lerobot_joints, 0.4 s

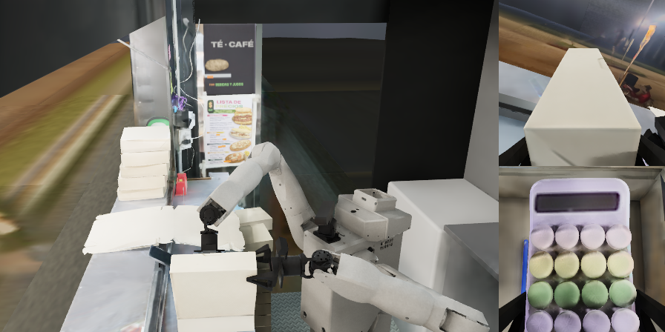R joints 19 -164 -29 92 -122 -33 40, 605 -7 103, 28 50 -82, 89 -46 2, 86. L joints -39 108 71 -115 136 13 -24, 592 220 258, 89 -45 0, -43 -84 34, 72. Torso joints -590. Base. Head -52 9. Camera 1193 1172 980, -50 -79 -34, -85 53 0
{"right_j1.pos": 19.2, "right_j2.pos": -163.9, "right_j3.pos": -28.6, "right_j4.pos": 92.3, "right_j5.pos": -122.4, "right_j6.pos": -33.5, "right_j7.pos": 40.4, "right_grip.pos": 95, "left_j1.pos": -38.6, "left_j2.pos": 108.0, "left_j3.pos": 70.8, "left_j4.pos": -115.4, "left_j5.pos": 136.4, "left_j6.pos": 13.1, "left_j7.pos": -24.2, "left_grip.pos": 79, "t1.pos": -590.0, "forward.pos": 0.0, "left.pos": 0.0, "turn_left.pos": 0.0, "pan.pos": -52.1, "tilt.pos": 9.1}

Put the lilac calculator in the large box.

{"right_j1.pos": 21.7, "right_j2.pos": -163.7, "right_j3.pos": -27.1, "right_j4.pos": 96.9, "right_j5.pos": -123.8, "right_j6.pos": -28.9, "right_j7.pos": 36.4, "right_grip.pos": 88, "left_j1.pos": -38.6, "left_j2.pos": 108.0, "left_j3.pos": 70.8, "left_j4.pos": -115.4, "left_j5.pos": 136.4, "left_j6.pos": 13.1, "left_j7.pos": -24.2, "left_grip.pos": 80, "t1.pos": -590.0, "forward.pos": 0.0, "left.pos": 0.0, "turn_left.pos": 0.0, "pan.pos": -52.2, "tilt.pos": 9.1}
